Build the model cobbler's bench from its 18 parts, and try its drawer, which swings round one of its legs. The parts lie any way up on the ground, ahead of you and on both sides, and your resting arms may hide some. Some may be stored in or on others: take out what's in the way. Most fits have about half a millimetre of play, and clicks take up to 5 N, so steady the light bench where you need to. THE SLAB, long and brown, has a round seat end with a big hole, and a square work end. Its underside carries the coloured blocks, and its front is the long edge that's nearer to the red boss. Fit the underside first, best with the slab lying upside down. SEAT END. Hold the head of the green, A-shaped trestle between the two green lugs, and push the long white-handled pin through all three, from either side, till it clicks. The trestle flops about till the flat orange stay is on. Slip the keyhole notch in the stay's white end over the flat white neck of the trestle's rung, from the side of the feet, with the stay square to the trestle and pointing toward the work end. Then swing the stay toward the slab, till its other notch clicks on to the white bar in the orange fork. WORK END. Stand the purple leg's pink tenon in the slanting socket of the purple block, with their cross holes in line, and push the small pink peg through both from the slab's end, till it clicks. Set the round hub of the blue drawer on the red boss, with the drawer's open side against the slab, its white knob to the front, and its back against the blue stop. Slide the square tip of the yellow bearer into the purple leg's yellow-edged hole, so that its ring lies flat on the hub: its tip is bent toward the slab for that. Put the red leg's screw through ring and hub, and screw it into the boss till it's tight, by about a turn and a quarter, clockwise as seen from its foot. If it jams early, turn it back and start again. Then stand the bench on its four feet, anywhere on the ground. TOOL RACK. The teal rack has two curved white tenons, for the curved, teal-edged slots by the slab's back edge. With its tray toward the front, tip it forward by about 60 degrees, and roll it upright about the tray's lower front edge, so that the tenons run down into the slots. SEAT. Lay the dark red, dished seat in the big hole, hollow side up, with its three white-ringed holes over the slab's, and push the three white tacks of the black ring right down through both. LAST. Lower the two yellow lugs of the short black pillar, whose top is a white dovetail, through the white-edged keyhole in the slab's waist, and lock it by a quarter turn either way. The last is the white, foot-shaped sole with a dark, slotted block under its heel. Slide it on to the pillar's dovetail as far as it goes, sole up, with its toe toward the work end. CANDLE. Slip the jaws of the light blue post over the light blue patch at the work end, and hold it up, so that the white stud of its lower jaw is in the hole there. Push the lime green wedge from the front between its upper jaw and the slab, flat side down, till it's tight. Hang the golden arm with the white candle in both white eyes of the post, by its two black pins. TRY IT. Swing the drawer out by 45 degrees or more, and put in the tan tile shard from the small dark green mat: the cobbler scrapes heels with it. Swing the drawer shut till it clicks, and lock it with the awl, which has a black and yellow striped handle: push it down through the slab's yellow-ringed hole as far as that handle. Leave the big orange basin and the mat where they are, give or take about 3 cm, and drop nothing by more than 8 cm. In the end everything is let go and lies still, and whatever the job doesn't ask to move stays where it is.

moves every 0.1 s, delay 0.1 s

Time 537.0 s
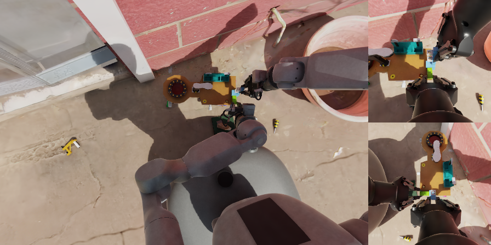C587 R563744296473596501503500600013e632597280 L559755286501587549600501497018e478676210

L499500507e500495508
L500499508e500494509
L499499509
L499499507
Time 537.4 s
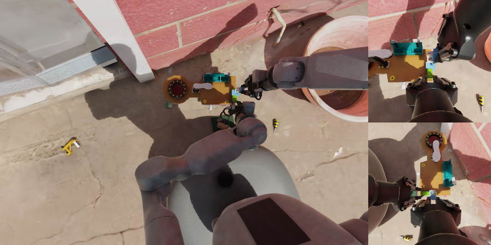C587 R563744297473596501503499600013e632597279 L559755287501588548600501497018e478674212

L499499507
R499500498 L499499506
R499500498 L498499506
R499500498 L498499506
